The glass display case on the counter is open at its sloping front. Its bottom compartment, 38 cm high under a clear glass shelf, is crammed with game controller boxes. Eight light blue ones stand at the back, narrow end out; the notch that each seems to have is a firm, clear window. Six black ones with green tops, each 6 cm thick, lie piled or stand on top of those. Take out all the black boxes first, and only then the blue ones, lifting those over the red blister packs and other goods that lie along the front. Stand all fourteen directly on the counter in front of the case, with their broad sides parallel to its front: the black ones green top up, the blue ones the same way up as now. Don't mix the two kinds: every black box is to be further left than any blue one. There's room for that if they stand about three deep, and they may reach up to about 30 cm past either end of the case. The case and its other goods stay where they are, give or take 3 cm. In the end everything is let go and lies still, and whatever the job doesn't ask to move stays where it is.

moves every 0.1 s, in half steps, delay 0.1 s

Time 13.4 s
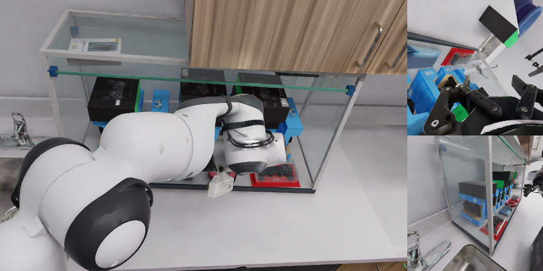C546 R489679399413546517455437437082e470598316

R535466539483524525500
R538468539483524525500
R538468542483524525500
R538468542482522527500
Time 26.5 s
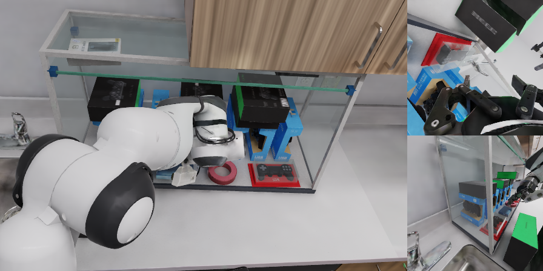C546 R462687414407535514464430439082e468601322

R488476529476520521500
R486476531476520521500
R486476531477518523500
R489476530477518523500
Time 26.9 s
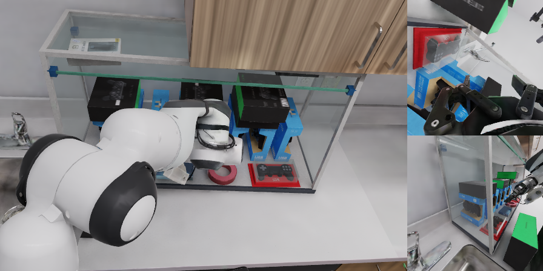C546 R460682421405523523469415457082e468601323

R491476532476518524500
R488476532476518524500
R488478532476518524500
R489478533474518523500
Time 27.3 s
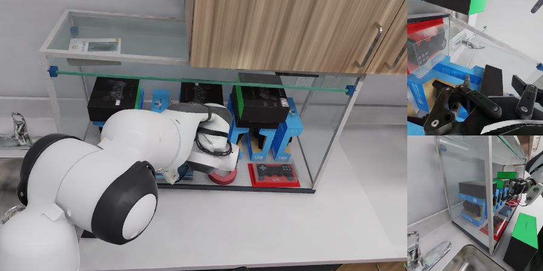C546 R458678428406511533481405477082e468602324

R489476533476518524500
R488474532477518523500
R488478532476518524500
R491486519485510514500
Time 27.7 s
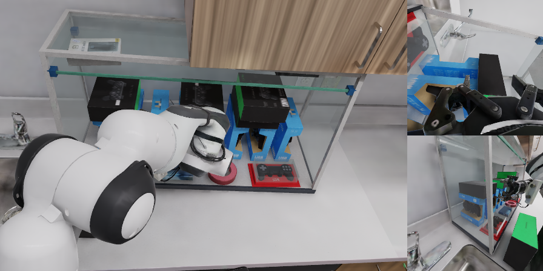C546 R456673435410502544496400496082e468601323

R496496504
hold
hold
hold
hold
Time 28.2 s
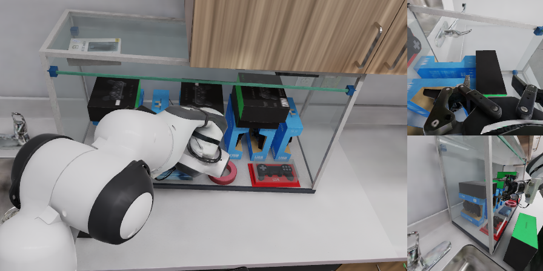C546 R455672437411500546500400500082e467601323

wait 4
R481500510
R462500519
R449500530
R454500528
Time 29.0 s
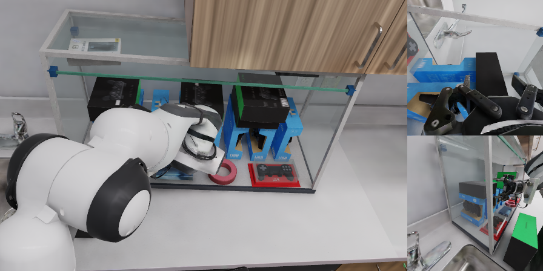C546 R450672439411500545500400500082e465601323

R466498523
R469498520
R481500515500500500460
R492500509500500500460
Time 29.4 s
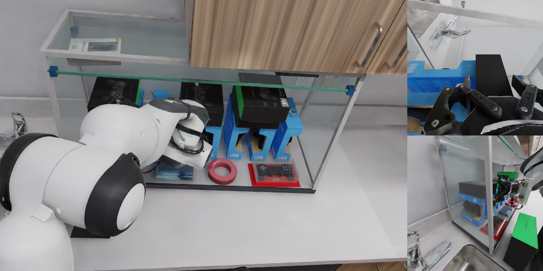C546 R442672443411500546500400500081e463601324

R503500505500500500460
R501500501500500500460
R500494484505498497460
R502486470510496495460
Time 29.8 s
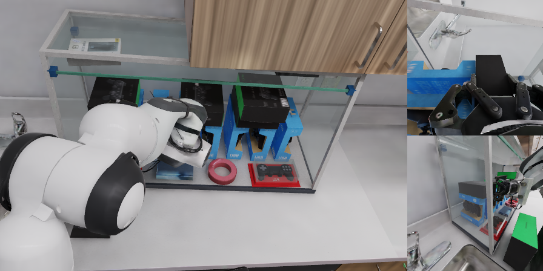C546 R442672443411501545499400500060e463600324

R505484467508496497460
R504484474505498497460
R502490480505498497490
R500490482505498497490
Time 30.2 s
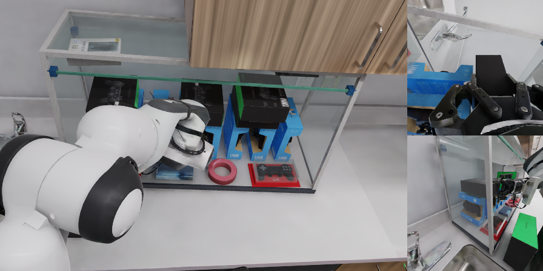C546 R442670437410502543496400495060e463598320

R503490484505498497490
R502492486504496498490
R502490486506498500490
R503492487506498500490
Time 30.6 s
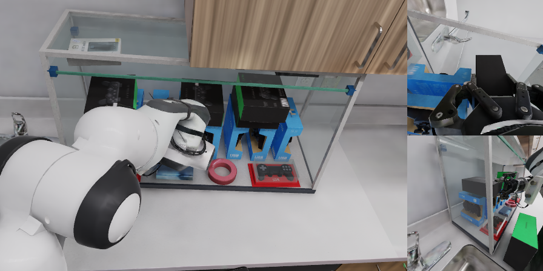C546 R443668434409502541494400492060e463597318

R503492487
R501492493
R500494500
R500496500
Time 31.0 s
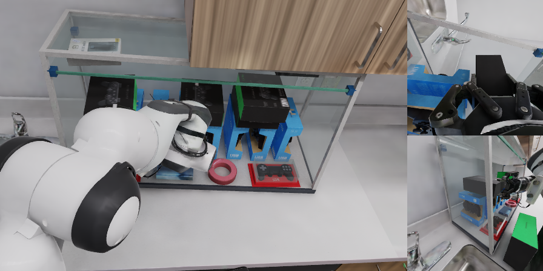C546 R443668432409502541494401490060e463596317

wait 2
R504490474508496494490
R507482447515490489490
R513480428516488488490
R513484431518490489490
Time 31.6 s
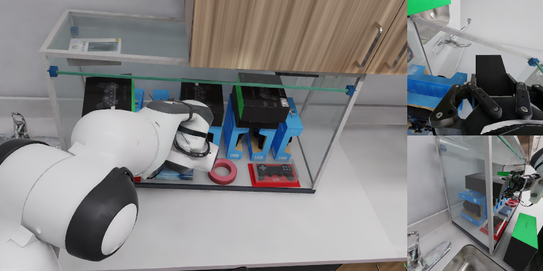C546 R444665425407504537489402483060e462594313

R510494434519488487490
R510494431518488486490
R513494431518488486490
R513496431518486486490
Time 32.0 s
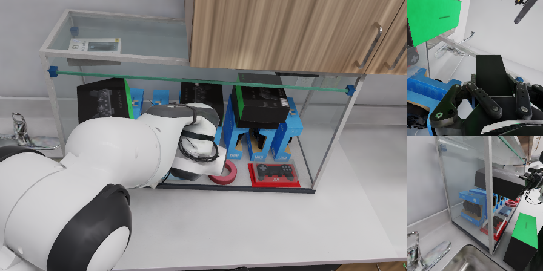C546 R446664411405509529482407469060e462591306

R511500433518484486490
R513502434518486486490
R510504431519486485490
R508506430517484483490
